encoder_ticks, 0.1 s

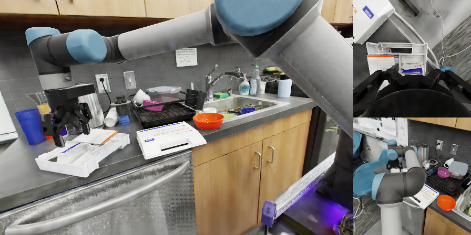R joints -140 -46 51 -95 -90 181, 509 610 97, 0 0 -100, -64 77 0, 85. Camera -72 584 287, 82 -49 -30, -53 -84 -9
460,1519,2630,972,1025,4106,85

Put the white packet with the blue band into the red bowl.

459,1519,2651,951,1025,4106,85
